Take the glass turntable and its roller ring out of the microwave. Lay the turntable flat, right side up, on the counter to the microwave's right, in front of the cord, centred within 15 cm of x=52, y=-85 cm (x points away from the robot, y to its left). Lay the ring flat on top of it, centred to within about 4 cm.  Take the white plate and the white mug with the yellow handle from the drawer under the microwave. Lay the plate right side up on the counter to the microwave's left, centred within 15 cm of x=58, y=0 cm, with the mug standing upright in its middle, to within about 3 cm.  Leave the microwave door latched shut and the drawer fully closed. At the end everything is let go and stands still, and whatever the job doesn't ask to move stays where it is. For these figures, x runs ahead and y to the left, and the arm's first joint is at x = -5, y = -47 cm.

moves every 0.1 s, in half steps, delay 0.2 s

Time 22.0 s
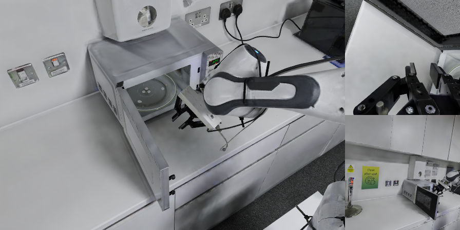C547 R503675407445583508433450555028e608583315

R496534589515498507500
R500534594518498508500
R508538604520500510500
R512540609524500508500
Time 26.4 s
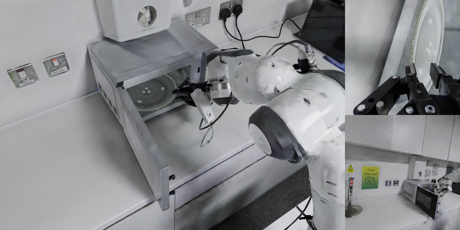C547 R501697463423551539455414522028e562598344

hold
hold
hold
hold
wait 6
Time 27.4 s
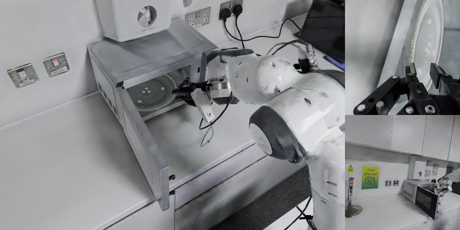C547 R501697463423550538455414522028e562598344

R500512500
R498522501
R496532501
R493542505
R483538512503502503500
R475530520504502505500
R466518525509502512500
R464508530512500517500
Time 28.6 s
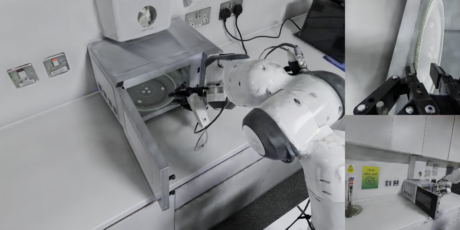C547 R496701463420544540461410522028e559601346

R478496527516500522500
R475494526515500518500
R474490527514500514500
R475490524513500512500
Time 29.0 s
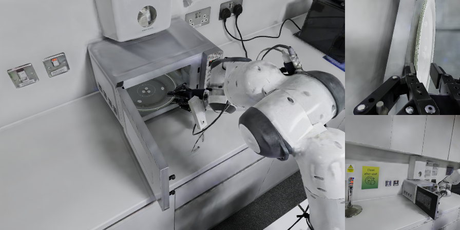C547 R495701465416535542470406518028e558603349

R477490523512500510500
R478492523512500509500
R480492522511500507472
R480492522509500507472
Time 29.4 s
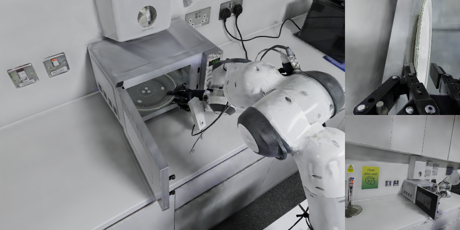C547 R494701465415532542472405516029e558603349

R480490522509500507476
R484492521508500505485
R493494517505500502493
R497490514503500503494
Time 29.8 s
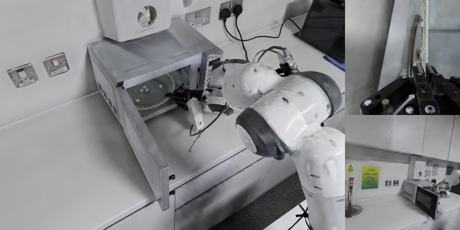C547 R492701466414530543474404514007e557604350

R497490514503502501494
R496490512
R496490512
R496490512
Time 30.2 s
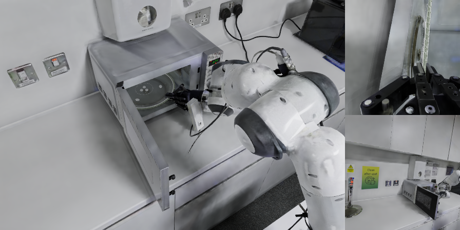C547 R492701467414529542474404513007e557605351

R496490512
R496490512
R496490512
R496490512
R496490512
R496490512
R496490512
R496490512
R496490512
R496490512
R496490512
R498470511508502510494
R500450511511502517494
R503428508513502525494
R508406504515502531494
R517392488516500532493
R524384472516500532492
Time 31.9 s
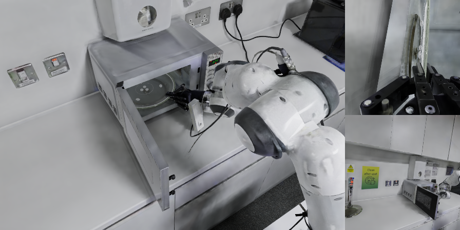C547 R493699468413522544481402509009e558605351

R538404441511500526491
R551426413508500521490
R550444409504498516490
R555454399500498513490
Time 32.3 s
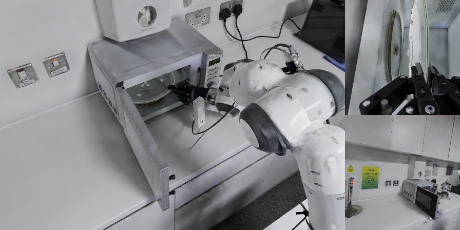C547 R495690466411510544490401503011e561602351

R556458390500496513490
R550460399502496510490
R557460392502494510490
R559460387500492511490
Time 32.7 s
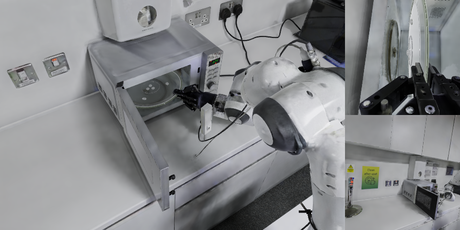C547 R502690457411508545492400502011e567597348

R551460401499492509490
R553458400499492509490
R555458399500492511490
R563458392500490511490
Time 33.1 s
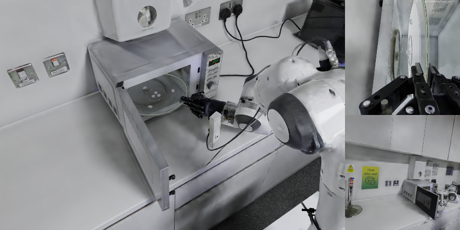C547 R508691448410508543492400502011e573593344

R572460387500490511490
R562458401500490511490
R569456403500490511490
R573456403500490511490
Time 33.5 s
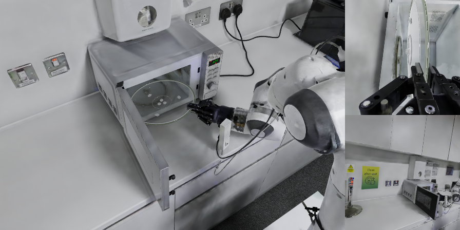C547 R516691439409508540491400501011e579590341

R581456400498488513490
R563456415498492513490
R564456417499492515490
R566456419498490513490
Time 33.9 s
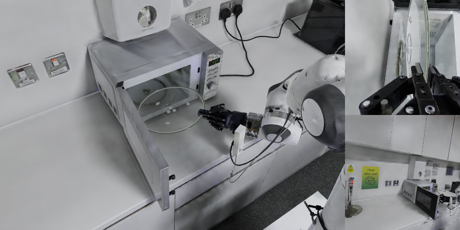C547 R526691431408509537490400501012e586588338

R578458416498488513490
R558458426499490515490
R559456428499492515490
R561458427499492515490
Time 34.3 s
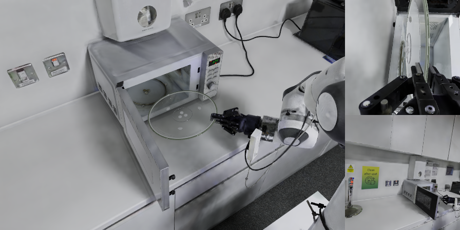C547 R538691427407510535490401501012e592586336

R570462423499490515490
R552460432499492515490
R554460438497496516490
R555462442497498516490
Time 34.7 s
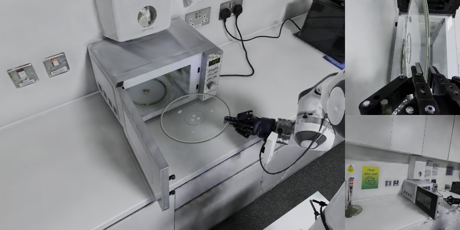C547 R550692423407510534489401500012e597586335

R564462441500498517490
R573462448500502517490
R577464455500504517490
R570468460500506517490
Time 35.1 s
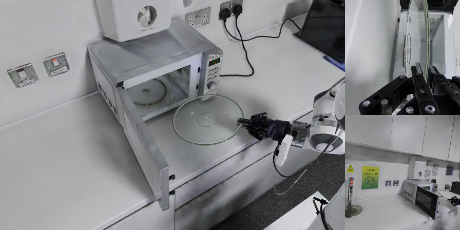C547 R562692422408510537489401501012e600586335

R568472469500506517490
R565476479499506515490
R565478487498504513490
R565480498498504513490
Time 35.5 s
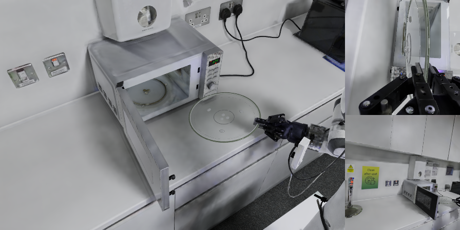C547 R577691422411508545491400501012e602586336

R566482506498504513490
R566486512498506513490
R540484505498502511490
R538488512498506513490
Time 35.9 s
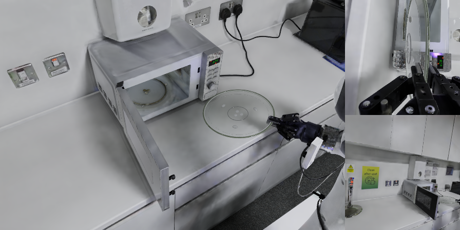C547 R590692426414508551491400501012e602588342

R541488519498508513490
R547486525499512515490
R552494532499514515490
R554498538499514515490
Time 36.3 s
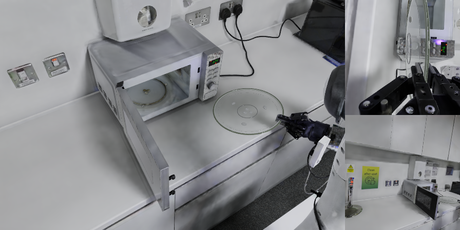C547 R599695431418509556490401502012e601592350

R551502541499514515490
R547502549499516515490
R541502555499516515490
R539500560500516517490
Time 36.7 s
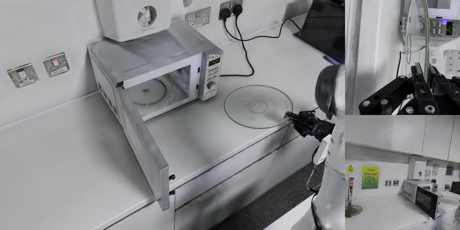C547 R610699439424509565490401502012e601597359

R521490541500510517490
R520488544500508517490
R522488549500510517490
R528488560500514517490
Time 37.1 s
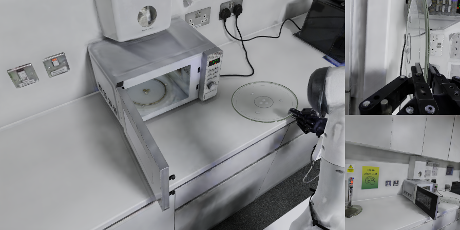C547 R617704448430508571490401502012e602603366

R521484546499510515490
R513500531497506514490
R508512521496504512490
R502510512496504512490
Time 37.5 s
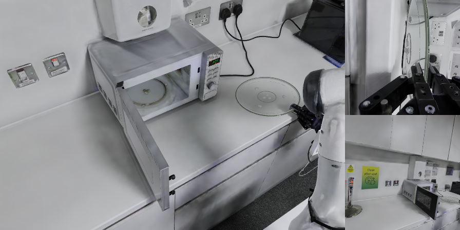C547 R622706457435506576492400501012e602607371

R499512504496502512490
R495514498495500510490
R493514492495498510490
R492512490495498510491
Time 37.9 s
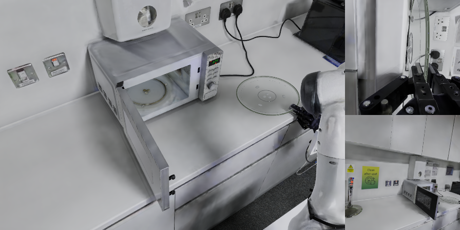C547 R623710460436506577493400502010e603611374

R491506488497498510491
R491506488493498505492
R490512489490500502492
R490520489485500499492
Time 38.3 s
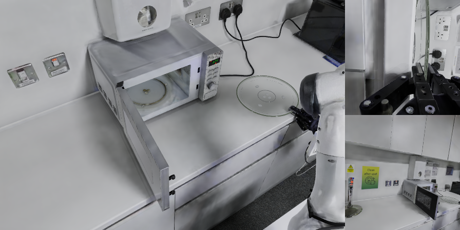C547 R623712460436505577494400502009e604613375

R490524489482500496492
R490524489482500496492
R489524487482500496492
R489524483482500498492
R489524481483500500492
